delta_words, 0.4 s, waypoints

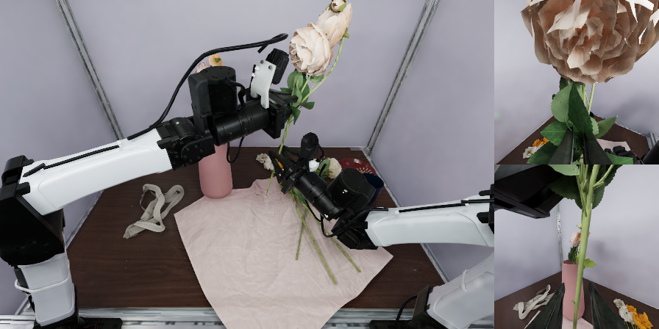R 78 344 458, -62 -30 72, 76 1 65, 34. L 100 208 455, 84 -6 54, 55 6 -84, 8. Camera 667, 0 64 77, 100 -1 0

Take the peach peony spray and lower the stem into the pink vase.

R right 17 down 6 near 20 tipnear 3 tipright 2 L left 12 up 27 near 4 tipaway 2 tipright 4 close 8
